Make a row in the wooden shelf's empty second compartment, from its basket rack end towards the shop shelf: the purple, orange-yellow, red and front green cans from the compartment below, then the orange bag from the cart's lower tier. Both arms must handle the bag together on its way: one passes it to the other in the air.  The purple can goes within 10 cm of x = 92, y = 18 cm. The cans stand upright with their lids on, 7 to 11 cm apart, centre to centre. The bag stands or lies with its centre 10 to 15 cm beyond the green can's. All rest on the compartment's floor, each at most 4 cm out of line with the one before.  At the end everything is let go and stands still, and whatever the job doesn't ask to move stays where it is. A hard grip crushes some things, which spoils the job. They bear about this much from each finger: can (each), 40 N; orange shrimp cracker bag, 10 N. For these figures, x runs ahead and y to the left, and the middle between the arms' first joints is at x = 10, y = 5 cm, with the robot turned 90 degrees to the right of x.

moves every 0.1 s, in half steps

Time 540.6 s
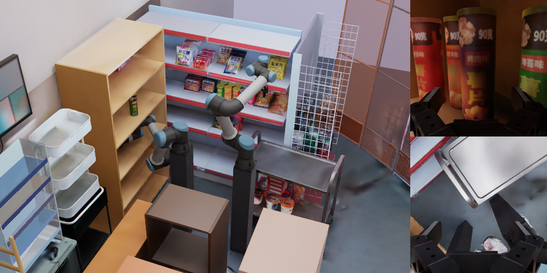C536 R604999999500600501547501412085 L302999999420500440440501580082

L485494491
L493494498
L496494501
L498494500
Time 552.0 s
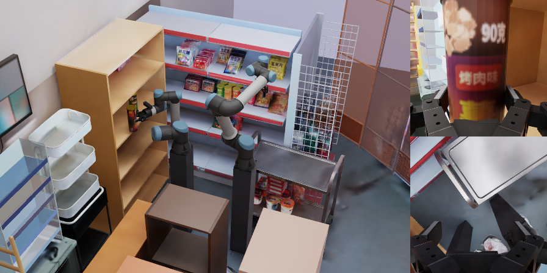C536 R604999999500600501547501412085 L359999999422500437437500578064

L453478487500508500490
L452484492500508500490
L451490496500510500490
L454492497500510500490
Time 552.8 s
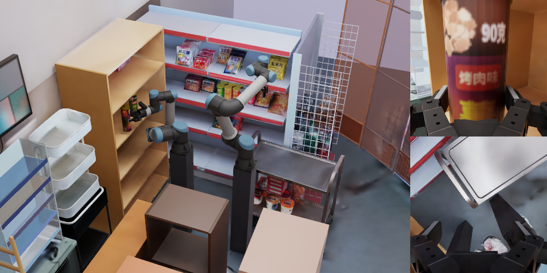C536 R604999999500600501547501412085 L348999999418500443443500582064

L452508506500508500490
L452508506500508500490
L450510507500510500490
L452510506500508500490
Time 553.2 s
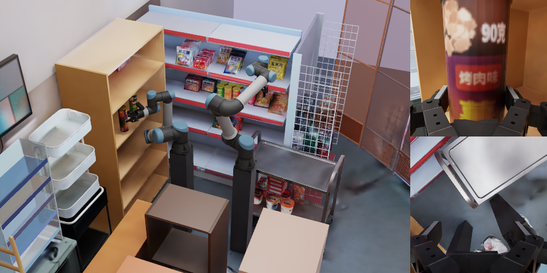C536 R604999999500600501547501412085 L342999999416500446446500584064

L452512506500510500490
L453512508500508500490
L453512508500510500490
L454512508500508500490
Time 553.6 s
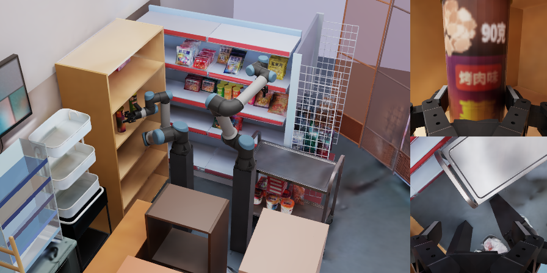C536 R604999999500600501547501412085 L337999999414500449449500586064

L454516508500508500490
L456520505500506500490
L458524505
L460526506500506500490
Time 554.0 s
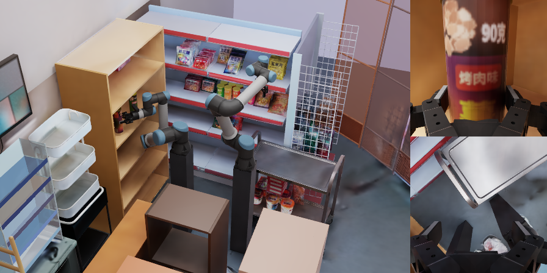C536 R604999999500600501547501412085 L332999999413500451451500587064

L466526505
L472524505
L478520504
L485516504
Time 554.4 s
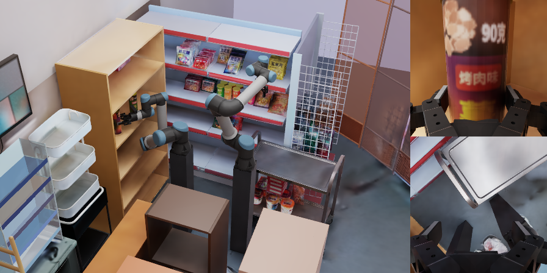C536 R604999999500600501547501412085 L329999999412500453453500588064

L488512503
L493508504
L494506501500500500518
L496504501500500500518
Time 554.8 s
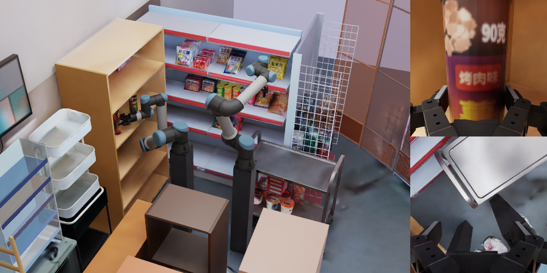C536 R604999999500600501547501412085 L328999999412500453453500588064

L498502500500500500518
L498502500500500500518
L512492507500500500516
L524482514
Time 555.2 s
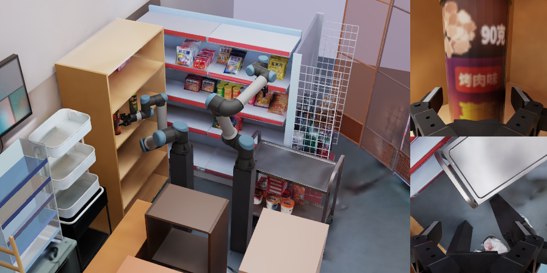C536 R604999999500600501547501412085 L328999999412500453453500588081

L556460531
L582440545
L608422559
L627410567
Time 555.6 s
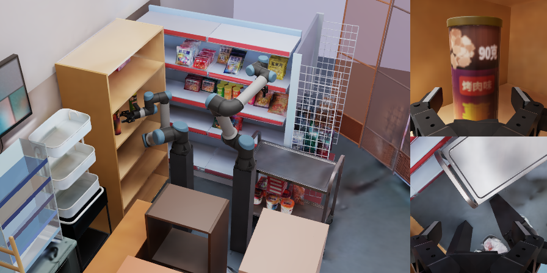C536 R604999999500600501547501412085 L336999999412500453453501588082

L602426552
L574446537
L544468520
L523482511
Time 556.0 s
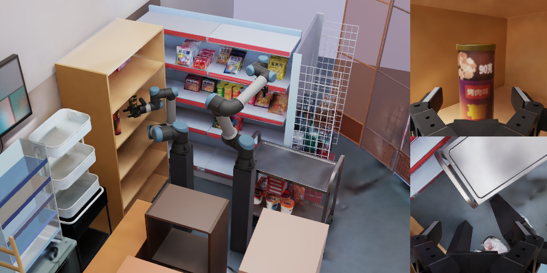C536 R604999999500600501547501412085 L346999999412500453453500588082

L512490505
L505492503
L502494501
hold
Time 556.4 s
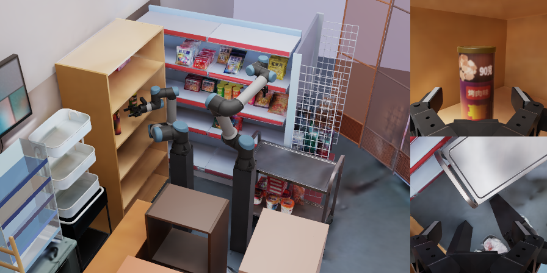C536 R604999999500600501547501412085 L347999999412500453453500588082

hold
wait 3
L506514509
L531544531500494500500
L567590559500490500500
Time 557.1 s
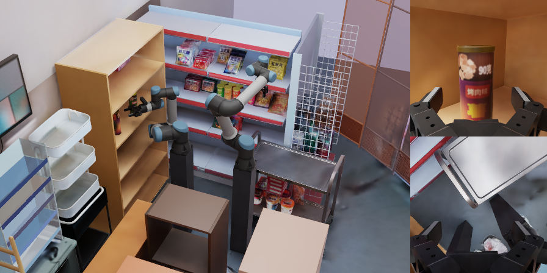C536 R604999999500600501547501412085 L348999999412500453453500588082

L614640582500486500500
L658682592500482500500
L636654570500484500500
L657670557500484500500
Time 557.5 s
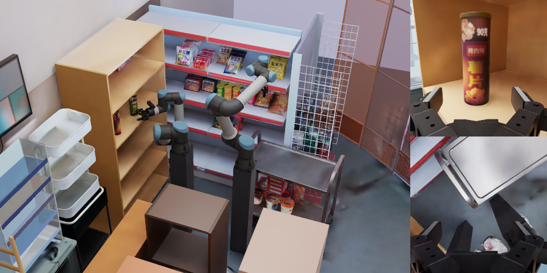C536 R604999999500600501547501412085 L363999999415500447447500585082

L665672538500484500500
L665670522500484500500
L639644510500486500500
L598600502500490500500
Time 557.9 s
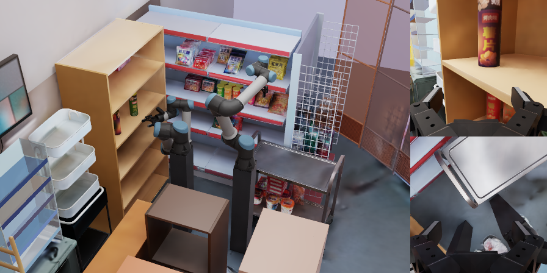C536 R604999999500600501547501412085 L381999999419500442442500581082

L559562497500494500500
L532534496
L515518496
L507510496
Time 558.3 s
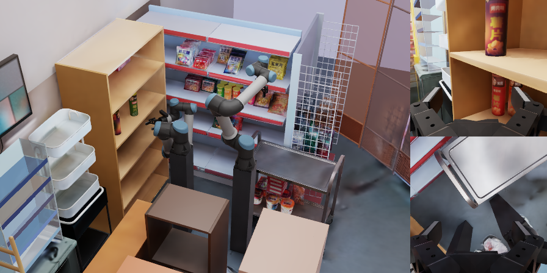C536 R604999999500600501547501412085 L387999999420500440440500580082

L503506497
L501504498
hold
hold
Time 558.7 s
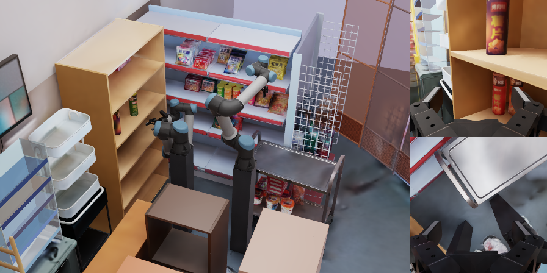C536 R604999999500600501547501412085 L387999999420500440440500580082

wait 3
L498502507
L491516523500496500500
L481538548500492500500
L466568575500488500500
L446600594500484500500
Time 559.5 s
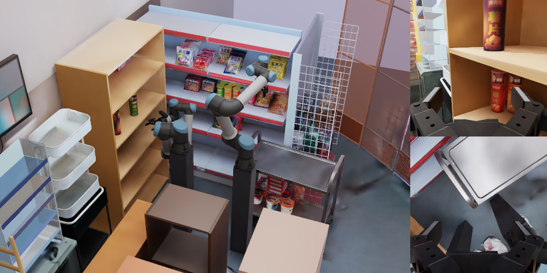C536 R604999999500600501547501412085 L385999999422500438438500578082

L424634606500480500500
L405664605500478500500
L390686592500478500500
L381698574498478500500
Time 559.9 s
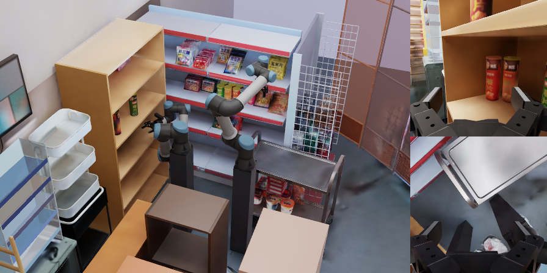C536 R604999999500600501547501412085 L376999999427500431431500573082

L383696551498480500500
L394676531498482500500
L417638515498486500500
L444594506500492500500
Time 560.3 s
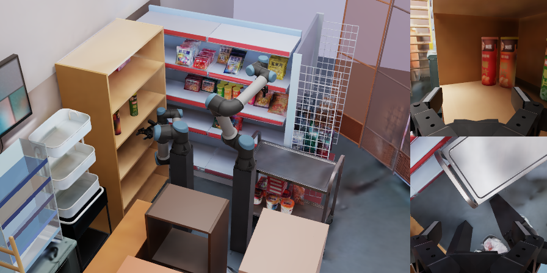C536 R604999999500600501547501412085 L363999999433500426426500567082

L466556503
L482530501
L490516501
L496508499
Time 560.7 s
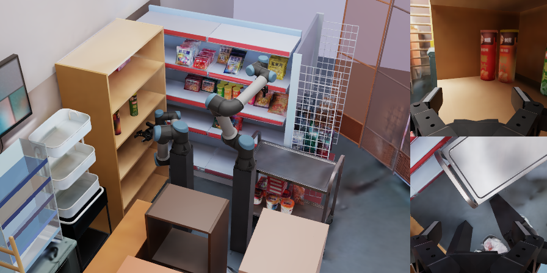C536 R604999999500600501547501412085 L360999999434500425425499566082

L498506499
hold
hold
hold
